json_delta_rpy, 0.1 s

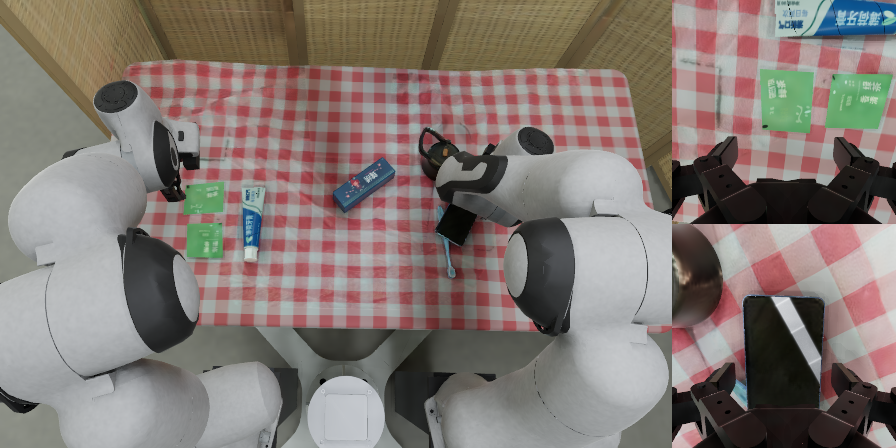R 459 -270 30, -2 11 -99, -49 -87 -8, 85. L 473 400 133, 0 0 -100, -99 -12 0, 85. Camera 69 42 1092, 30 1 -95, 3 -100 0

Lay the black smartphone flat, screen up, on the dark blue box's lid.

{"right": {"position": {"x": -0.9, "y": 0.8, "z": -2.5}}}
